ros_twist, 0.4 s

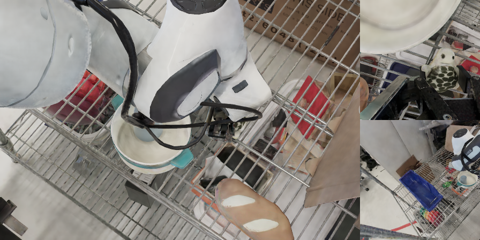R 695 -58 12, 9 -16 -98, 90 43 2, 48. Camera 323 -244 912, 32 26 -91, 62 -78 0

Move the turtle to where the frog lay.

twist: {linear: {x: 0.023, y: -0.006, z: 0.082}, angular: {x: -0.01, y: -0.01, z: 0.18}}
gripper: {position: 0.008}
